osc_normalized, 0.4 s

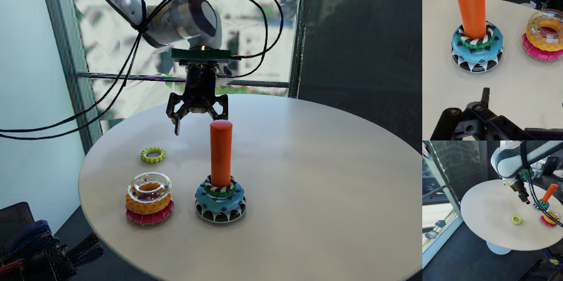R 554 62 99, -53 -52 -67, -70 71 0, 84. Camera 205 -433 414, 55 68 -48, 78 -63 0

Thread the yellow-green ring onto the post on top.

[-0.215, 0.643, -0.126, -0.001, -0.004, 0.423, -0.90]
